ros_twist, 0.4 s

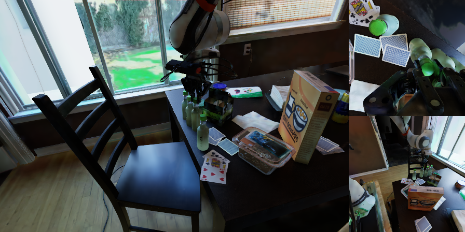R 642 55 182, -1 -2 -100, 93 36 -1, 26. Camera 95 396 514, 78 -33 -53, -44 -89 -8

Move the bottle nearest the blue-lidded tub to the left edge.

twist: {linear: {x: 0.001, y: 0.000, z: -0.028}, angular: {x: 0.00, y: 0.00, z: 0.00}}
gripper: {position: 0.000}
